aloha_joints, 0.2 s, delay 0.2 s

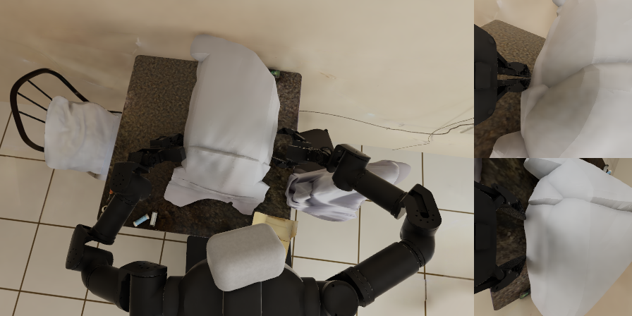R joints 93 -118 -69 -104 -41 6 18, 510 -128 60, 40 64 -65, 91 -18 37, 92. L joints -15 51 -21 -113 -15 26 -51, 535 232 58, 55 -41 -73, -83 -13 -54, 0. Camera 131 11 1278, 26 0 -97, 1 -100 0
[-0.263, 0.896, -0.368, -1.967, -0.262, 0.455, -0.889, 0.00, 1.631, -2.060, -1.211, -1.823, -0.716, 0.099, 0.306, 1.00]

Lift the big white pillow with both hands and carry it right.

[-0.239, 0.844, -0.395, -1.888, -0.275, 0.351, -0.850, 0.00, 1.697, -2.115, -1.201, -1.747, -0.692, -0.003, 0.287, 1.00]
